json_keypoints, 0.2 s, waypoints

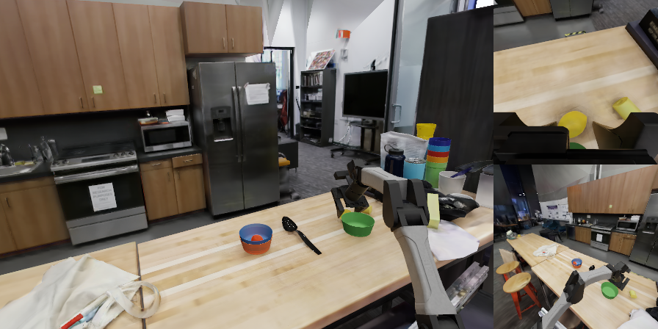R 514 -244 26, 60 -15 -79, -27 -96 -2, 74. Camera -213 547 572, 87 -41 -29, -44 -90 -6
{"arm": {"points": [442.3, -225.6, 120.6, 526.5, -198.6, 26.8, 501.2, -289.1, 25.1]}}

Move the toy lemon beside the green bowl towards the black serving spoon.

{"arm": {"points": [451.5, -222.1, 113.5, 536.3, -197.4, 19.8, 510.1, -287.6, 19.4]}}
